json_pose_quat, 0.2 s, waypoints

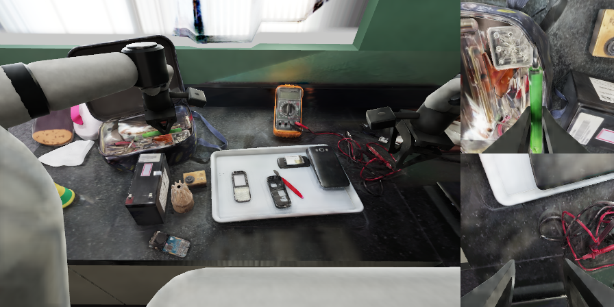R 414 -322 150, 0 8 -100, 99 -17 -1, 44. L 525 226 136, 12 6 -99, -95 -28 -13, 10. Base. Camera 66 59 523, 69 -1 -72, 0 -100 1
{"right": {"position": [0.414, -0.322, 0.150], "rotation": [0.030, -0.764, -0.644, -0.026], "gripper": 0.044}, "left": {"position": [0.525, 0.226, 0.136], "rotation": [0.060, -0.799, 0.597, -0.032], "gripper": 0.010}, "base": [0.000, 0.000, 0.000]}

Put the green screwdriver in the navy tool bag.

{"right": {"gripper": 0.046}, "left": {"position": [0.526, 0.253, 0.135], "rotation": [0.068, -0.814, 0.575, -0.038], "gripper": 0.005}}
